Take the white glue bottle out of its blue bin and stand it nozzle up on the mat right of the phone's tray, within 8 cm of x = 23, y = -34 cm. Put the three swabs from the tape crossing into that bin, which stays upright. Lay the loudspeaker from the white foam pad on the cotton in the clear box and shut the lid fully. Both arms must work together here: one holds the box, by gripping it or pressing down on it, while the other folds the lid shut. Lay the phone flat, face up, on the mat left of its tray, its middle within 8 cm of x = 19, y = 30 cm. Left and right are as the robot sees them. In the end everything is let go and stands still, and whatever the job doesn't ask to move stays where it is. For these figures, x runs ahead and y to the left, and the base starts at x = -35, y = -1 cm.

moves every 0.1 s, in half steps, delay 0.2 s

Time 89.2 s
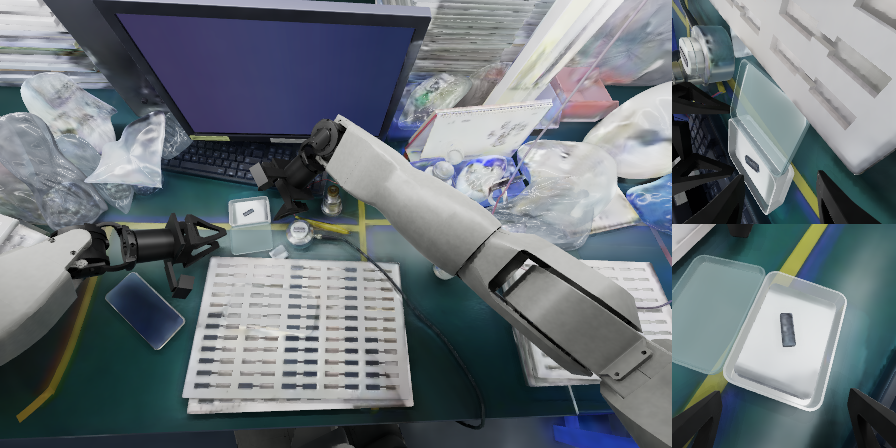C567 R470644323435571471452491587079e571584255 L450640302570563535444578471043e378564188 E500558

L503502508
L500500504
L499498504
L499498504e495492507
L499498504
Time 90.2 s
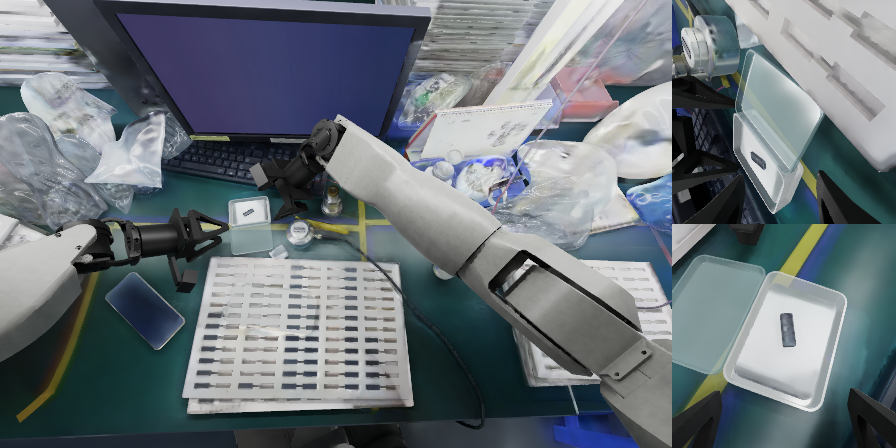C567 R470644323435571471452491587079e571584255 L451640304570562536445578472043e379564190 E500558

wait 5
R495502496
R492504493
R489506489
R487504489
R490502492
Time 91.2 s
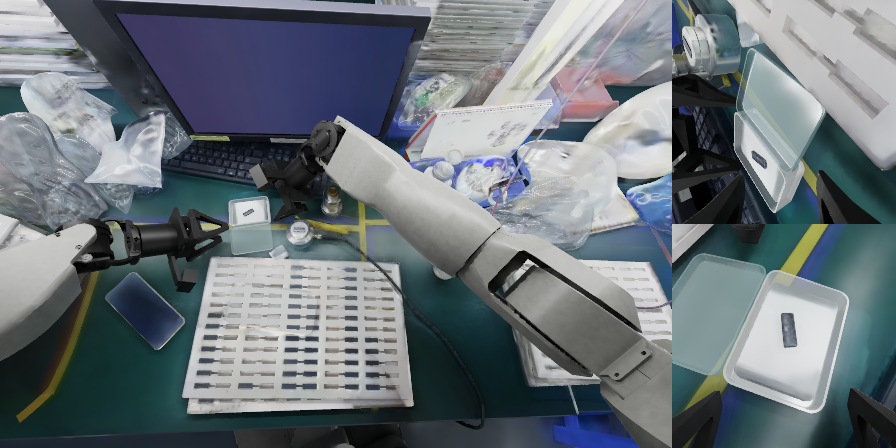C567 R470644323435571471452491587079e571584255 L451640304570562536445578472043e379564190 E500558

R490502494
R490502494
R490502492
R495500496
hold
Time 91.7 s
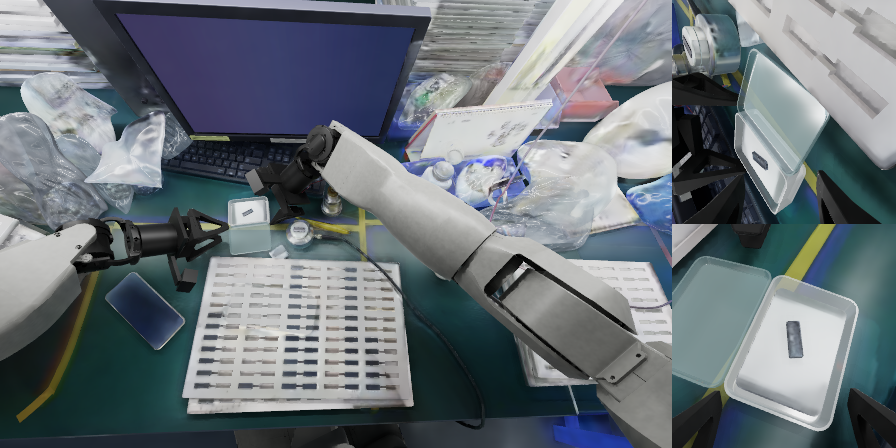C567 R468646321435571471451491587079e570584254 L451640304570562536445578472043e379564190 E500558

R497498501500502500495
R497498501500502500495
R500500500500500500495
R500500500500500500490
R500498500500500500495
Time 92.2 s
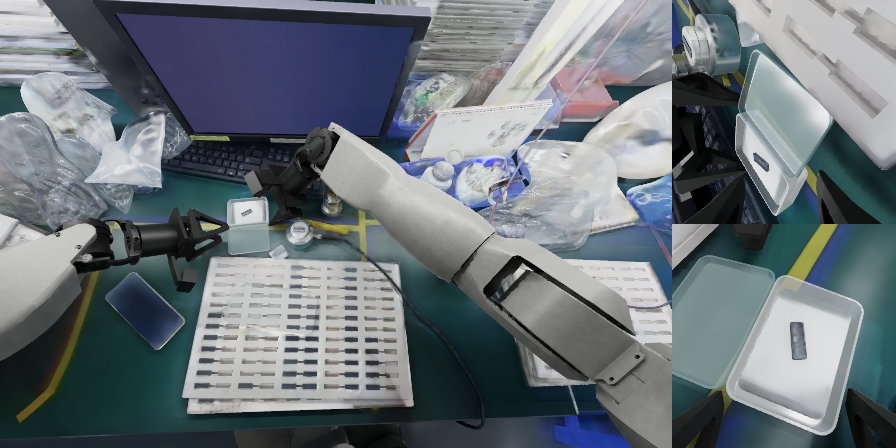C567 R468646321435571471452491587077e570585254 L451640304570562536445578472043e379564190 E500558

R500498500500500500490
R500500500500500500490
R500500500500500500491
R500500500500500500495
R500500500500500500495
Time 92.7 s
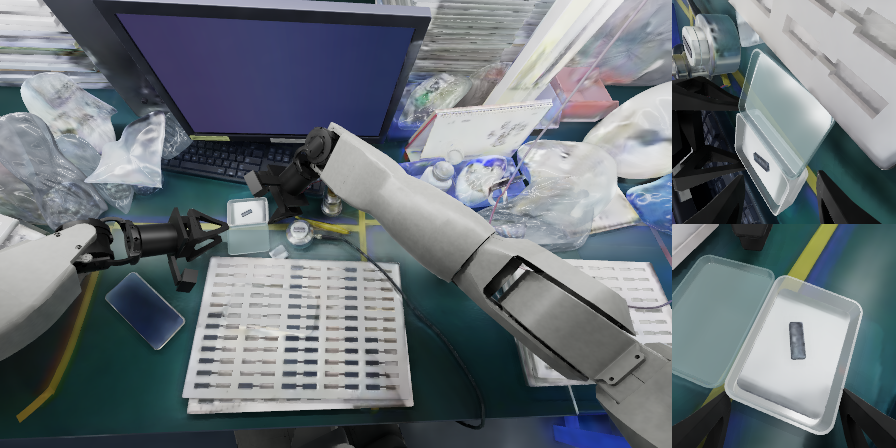C567 R468646321435571471452491587068e570585254 L451640304570562536445578472043e379564190 E500558

R500500500500500500495
R500500500500500500505
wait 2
L506510502500502500500
L509520504500504500500
L513522505
L525514503500504500500
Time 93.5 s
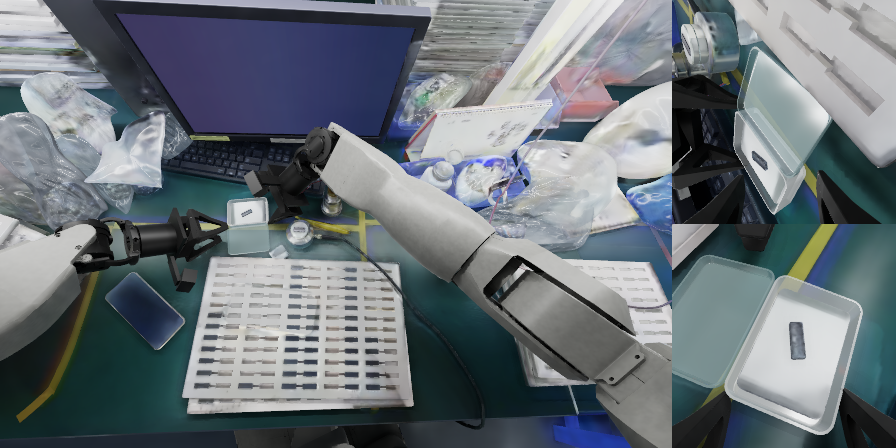C567 R468646321435571471452491587068e570585254 L450641305570562536445579471043e379564191 E500558

L525504503
L522502504e502494518
L516498498e496490511
L510488497
L508484486
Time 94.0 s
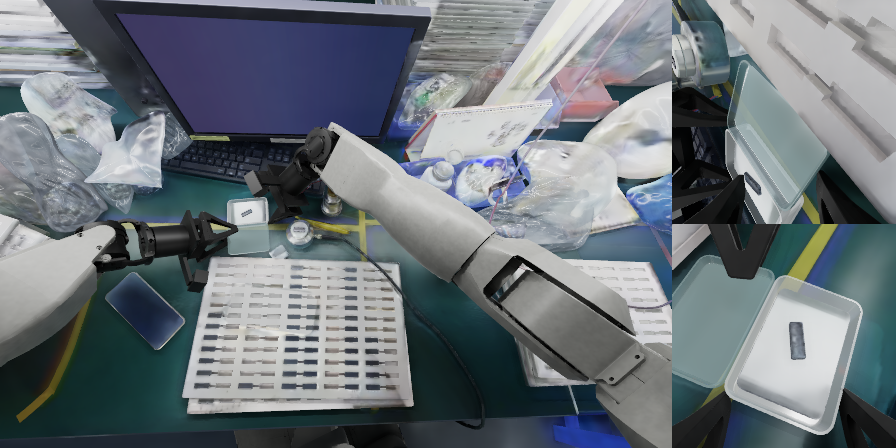C567 R468646321435571471452491587068e570585254 L454644305570562535444578472043e381564193 E500558

L512482475
L508478469
L509478467
L506470479
L504464491
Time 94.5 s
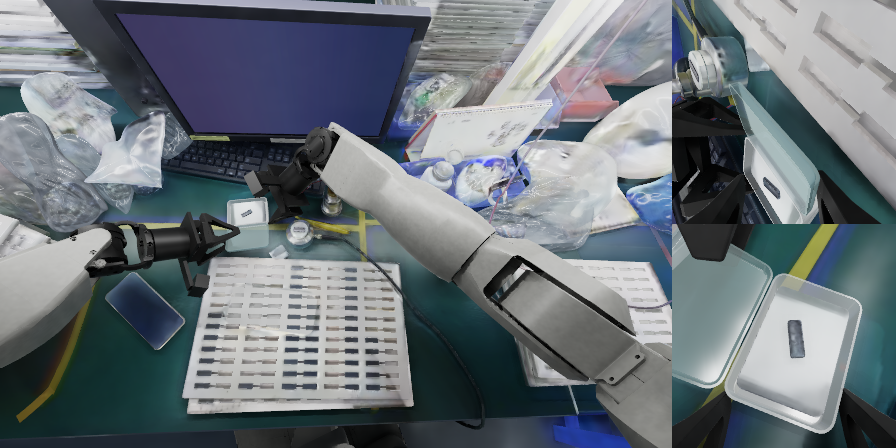C567 R468646321436571471451491587067e570585254 L457639301570562535444578473043e378562191 E500558

L502462507
L501464515
L496466526
L495468535
L494478538
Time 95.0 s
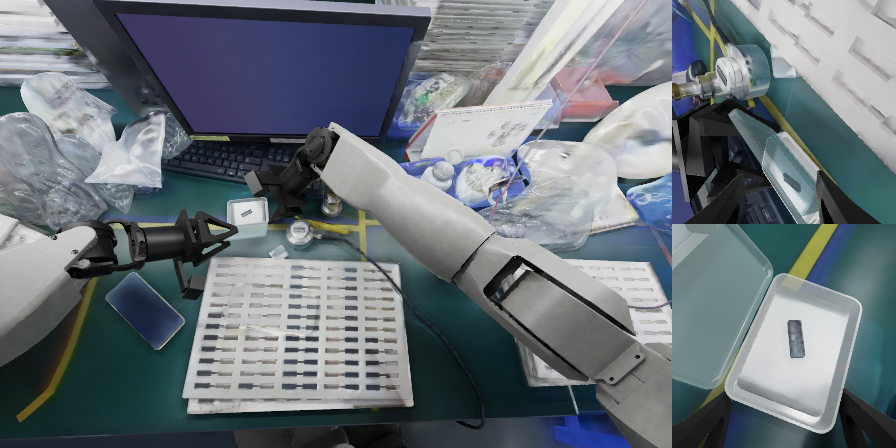C567 R468646321436571471452491587067e570585254 L457632301570562534444578472043e376560190 E500558

L497488540e505490536
L499496540e509492538
L496498543
L499504542
L500510539
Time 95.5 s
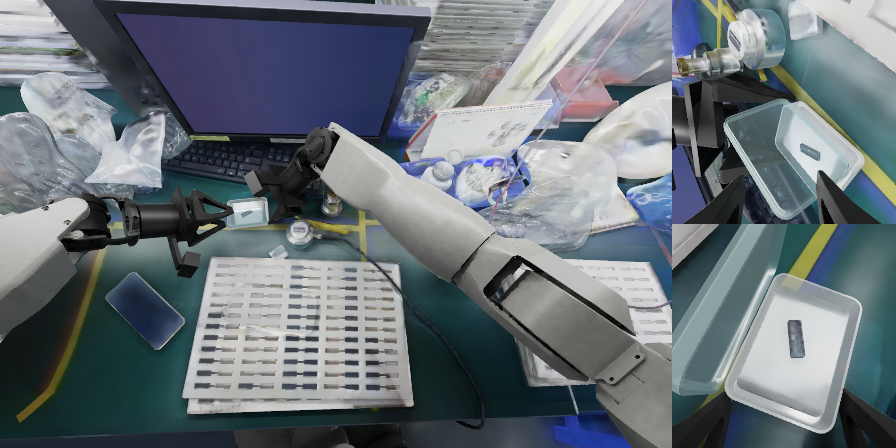C567 R468646321436571471452491587067e570585254 L455629310570563535444578472043e377558197 E500558

L503514536
L502518533
L503510520
L505514510e507492522
L504518506e503492520
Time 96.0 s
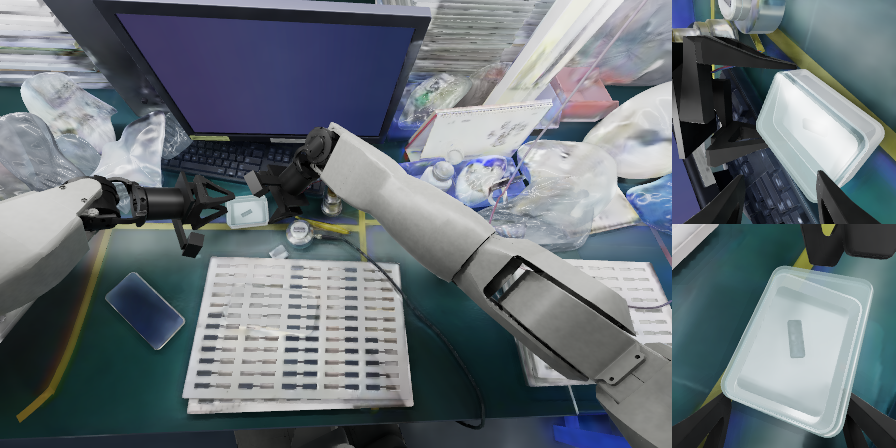C567 R468646321436571471452491587067e570585254 L454632319570562535444578472043e382560204 E500558

L496514509
L501508509
L502508505
L502510501
L503510499
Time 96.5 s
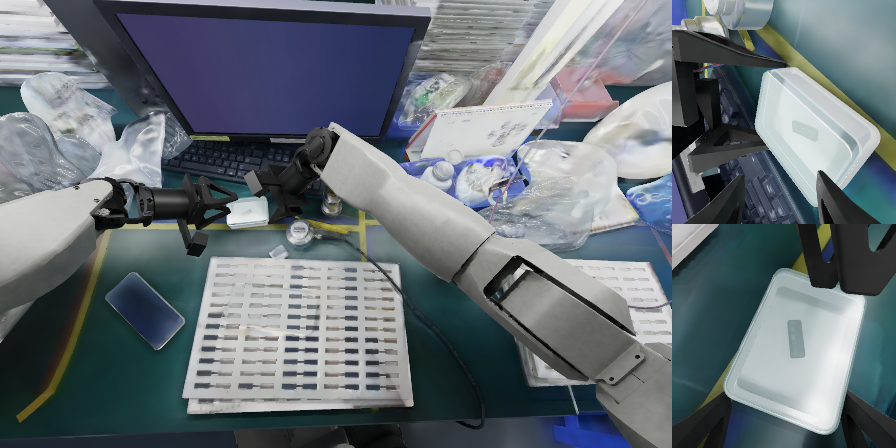C567 R468646321436571471452491587067e570585254 L454636320570562535444578472043e383559207 E500558

L503514499e500492511
L503516499e499490513
L501518498
L501514498
L500514494
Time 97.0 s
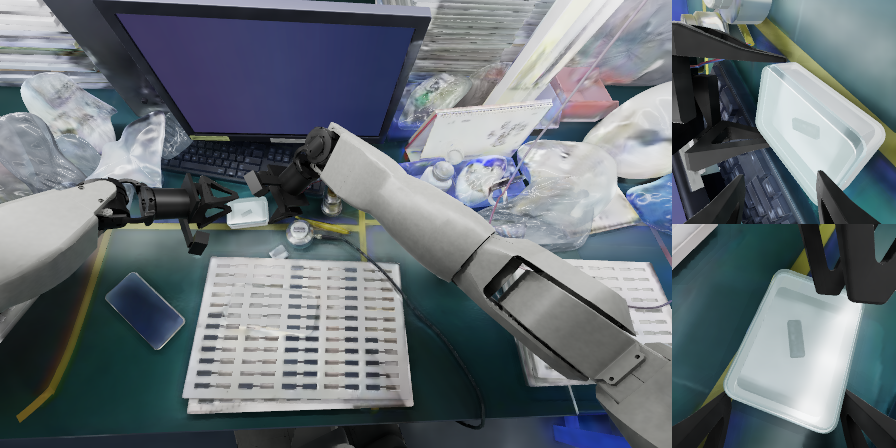C567 R468646321436571471452492587067e570585254 L454637321571561535446579473043e383558208 E500558

L500514494
L500514494
L500512494
L500514494
L500512494
L500512494
L500512496
L500512494
L500510496
L500510496
L500510496
L500510496
L500510496
L500510496
L500510494
R500500500499500502490 L495492492
L491474490
R498500499500500500516 L483460483
R500500500498502499516 L473448481
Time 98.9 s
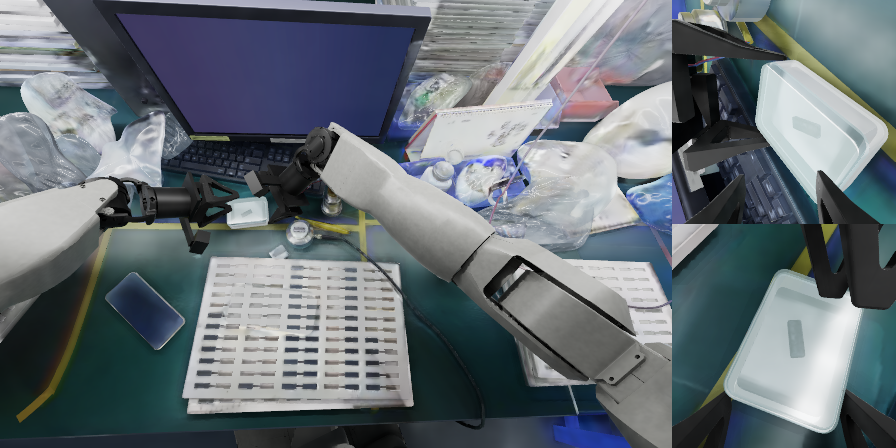C567 R468646321435571471452491587067e570585254 L454637321571561536445579473043e383558209 E500558

R504494501498502499513 L457450473
R509486504498500499505 L445450466
R510484506 L447456464
R513480510 L449460461e454460458
R516476513 L454460463e457458462
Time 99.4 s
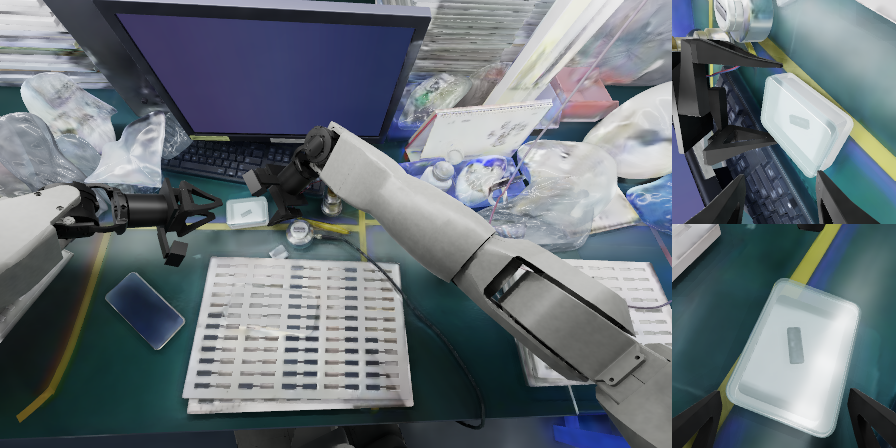C567 R467645320435570471451491587079e570585254 L449630313570563534443578473043e375553201 E500558

R513482511 L469462479
R510474508 L482472497
R507464505 L497480503
R507460505 L509482505
R508468507 L508482507
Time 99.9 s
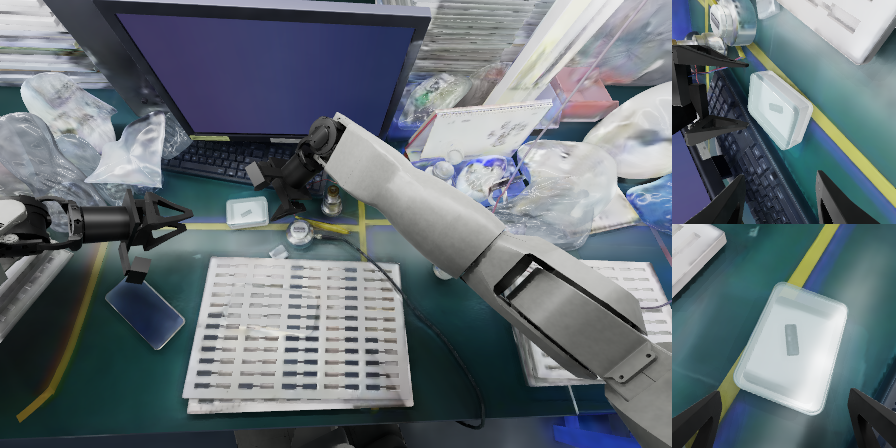C567 R469641321435570470451491587079e572584254 L438626305569564534442577471043e367547193 E500558

R509476505 L506484507
R507480505e517490511 L504486506e494484510
R505482504e517490511 L503492503e494484510
R509484505 L498492506
R505480510 L499496504
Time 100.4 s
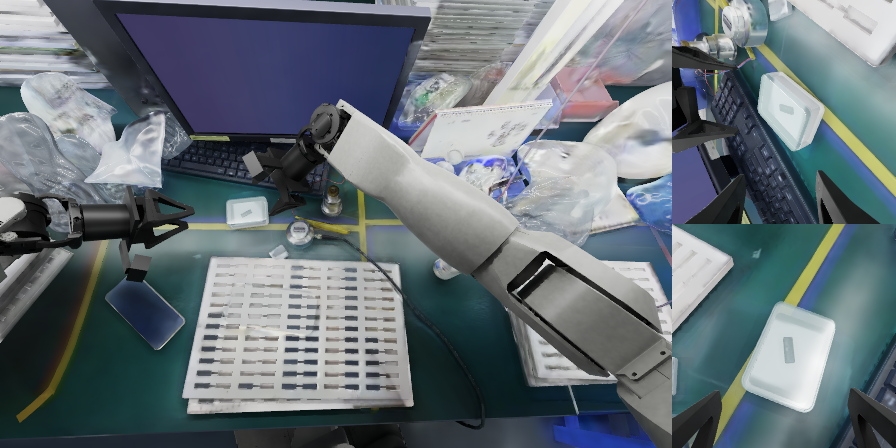C567 R470633321434569470451491587079e575583255 L439624306570562534444578472043e367546194 E500558

R503478510 L501506496
R502484507 L500506496
R502490505
R504494506
R504496506
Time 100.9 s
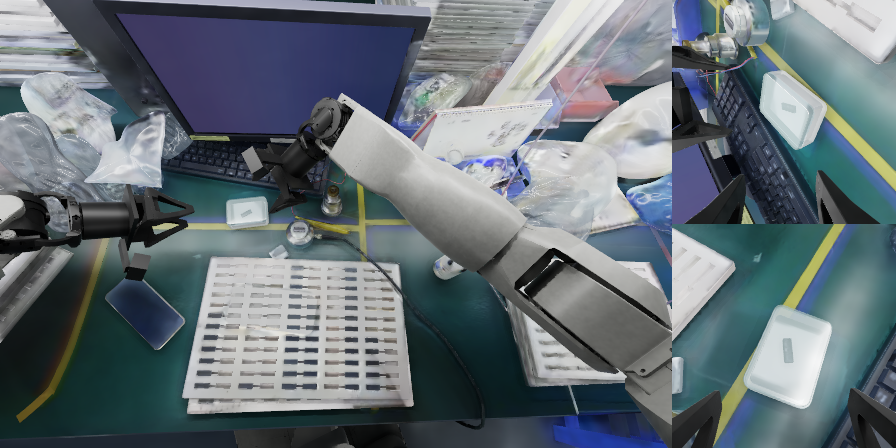C567 R470630322435570470451491587079e577582256 L439624306570562534444578473043e366545194 E500558

R504496506
R502496505
R501496503
hold
hold
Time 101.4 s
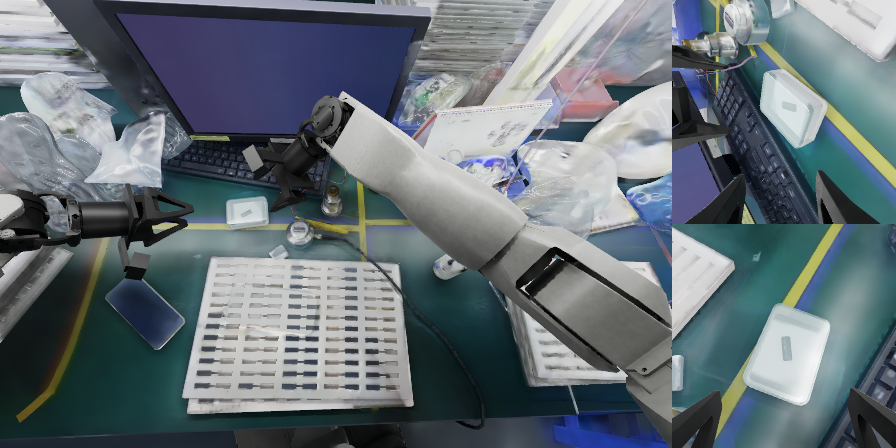C567 R471630322435570471451491587079e577582256 L439623306570562535444578473043e366544195 E500558

hold
hold
hold
hold
hold
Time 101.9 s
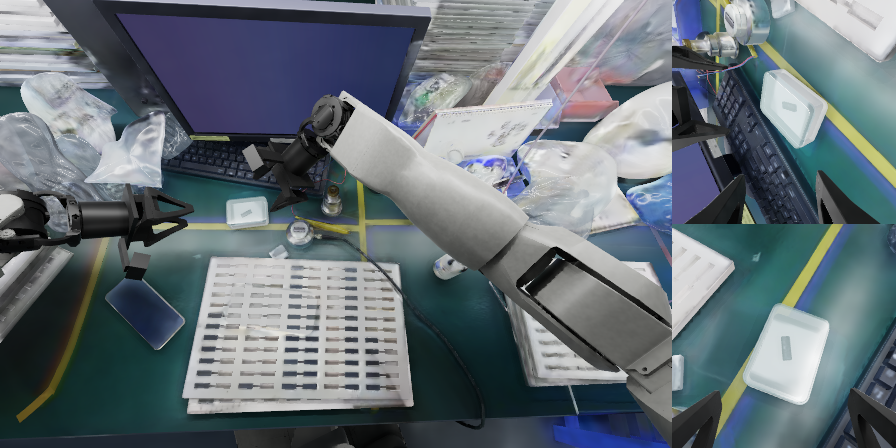C567 R471629322435570471451491587079e577581257 L439623306570562535444578473043e366544195 E500558

hold
hold
hold
hold
hold
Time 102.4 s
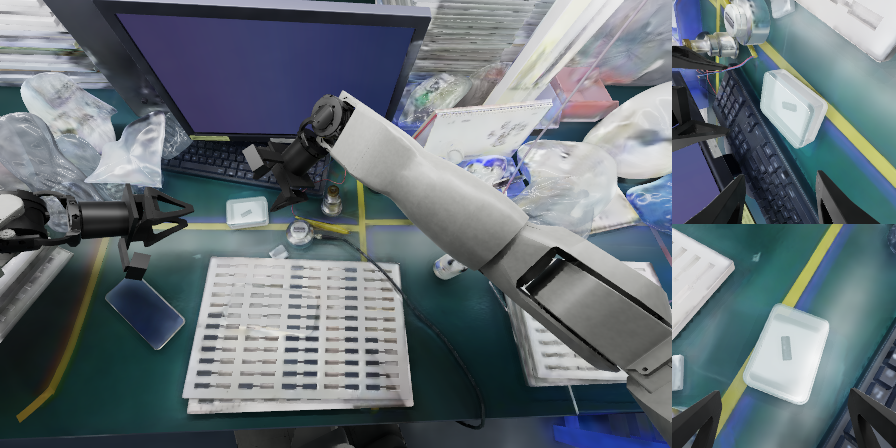C567 R471629322435570471451491587079e577581257 L439623306570562535444578473043e366544195 E500558

hold
hold
